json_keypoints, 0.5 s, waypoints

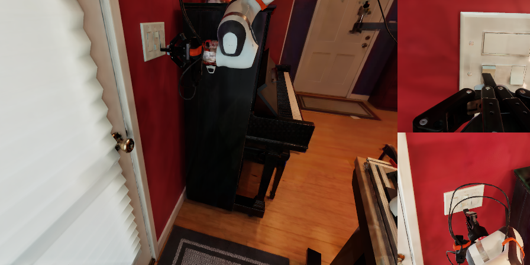R 868 -91 357, 98 19 -1, 0 2 100, 0. Camera 359 548 473, 41 -75 -52, -87 -49 3
{"arm": {"points": [750.4, -114.4, 358.0, 868.1, -91.4, 347.1, 868.2, -91.0, 367.1]}}

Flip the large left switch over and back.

{"arm": {"points": [758.9, -104.9, 363.2, 876.9, -82.1, 355.4, 876.5, -82.0, 375.4]}}
